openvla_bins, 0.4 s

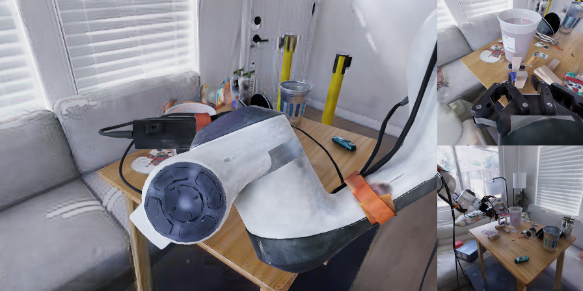R -52 69 591, -7 6 100, 100 -3 7, 51. Camera 434, 1 -85 -52

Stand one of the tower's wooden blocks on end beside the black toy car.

131 109 108 128 128 128 147
